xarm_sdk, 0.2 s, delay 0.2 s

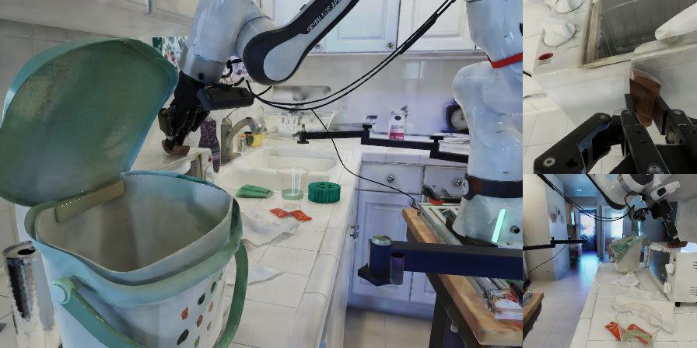R 712 68 229, 42 -24 -87, 48 88 -1, 23. Camera 435 889 374, 10 -96 -25, -99 -10 0
arm.set_servo_cartesian([711.8, 68.2, 229.0, -179.4, 29.1, 151.7])
arm.set_gripper_position(217)

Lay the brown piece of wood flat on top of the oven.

arm.set_servo_cartesian([714.1, 67.8, 220.8, -180.0, 28.9, 152.0])
arm.set_gripper_position(430)
